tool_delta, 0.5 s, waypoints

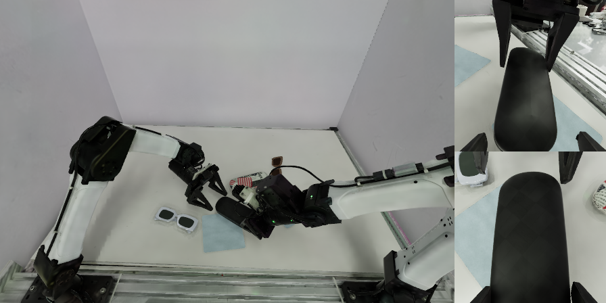R 71 572 364, -50 77 39, 56 -5 83, 60. L -28 569 430, 76 31 -57, -56 -13 -82, 74. Camera 656, 1 65 76, 100 -1 0

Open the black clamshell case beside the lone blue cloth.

R500500500500500500490 L487488515504502507499
